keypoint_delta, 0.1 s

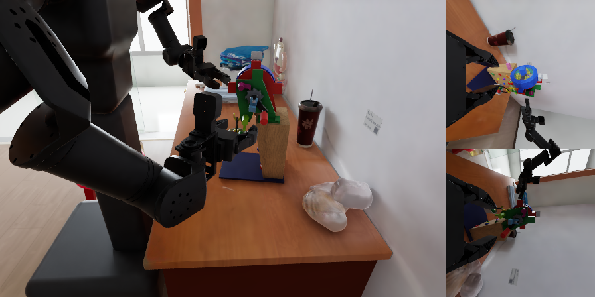R 41 303 620, 44 9 89, 90 1 -44, 69. L -1 303 985, 62 21 -75, -77 0 -64, 49. Camera 552, 0 51 86, 100 1 0

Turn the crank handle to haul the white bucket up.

R459496514527508497523509472 L500500500497500497504500502
